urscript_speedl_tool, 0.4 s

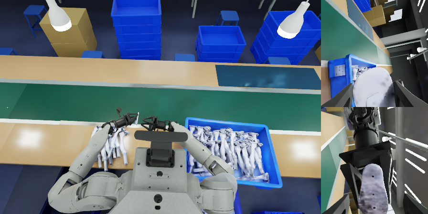R -113 1099 585, -97 -22 5, 23 -97 11, 61. L -165 1095 631, 85 11 52, 23 -96 -17, 47. Camera 1460, 0 84 54, 100 0 0

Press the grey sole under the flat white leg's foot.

speedl(in_tool([-0.006, 0.000, 0.015, -0.02, -0.01, 0.01]), a=5) # right
rq_move(78) # right
speedl(in_tool([0.000, 0.000, 0.000, 0.00, 0.00, 0.00]), a=5) # left
rq_move(246) # left
